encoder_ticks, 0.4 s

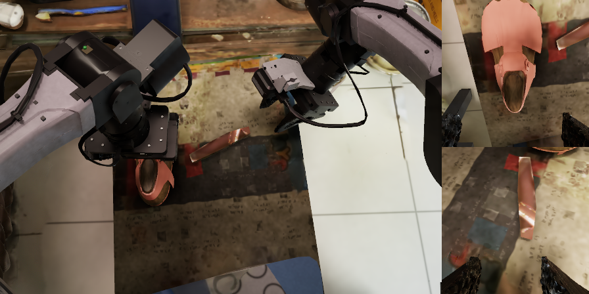R joints 22 129 97 -68 -45 -98, 318 -70 58, -38 61 -70, 88 46 -8, 47. L joints -41 97 83 -75 0 -40, 234 131 137, 0 0 -100, -2 -100 0, 75. Camera 0 -3 860, 31 2 -95, 0 -100 -2
2299,3513,3152,1270,1536,930,47,1587,3157,2996,1189,2052,1597,75

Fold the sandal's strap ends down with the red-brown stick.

2303,3476,3183,1230,1505,913,47,1589,3140,3004,1153,2051,1600,76
